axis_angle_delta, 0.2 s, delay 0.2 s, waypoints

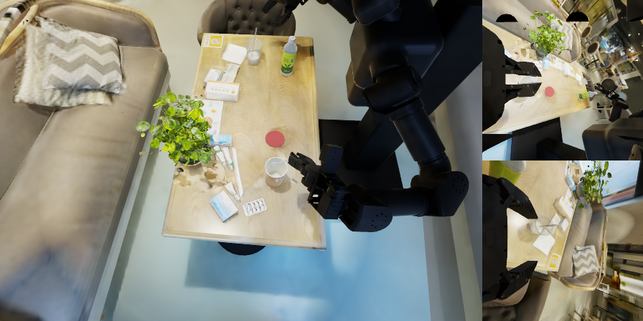R 376 -454 173, 75 30 -59, 38 -92 1, 108. L 261 378 292, 33 -74 -59, -93 -14 -35, 17. Camera 403 828 1114, 4 -46 -89, -100 -7 -1

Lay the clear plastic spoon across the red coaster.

left position: 0.2 -0.6 0.4; rotation: 0.77 -0.46 -0.44 2.2; gripper: 1.0
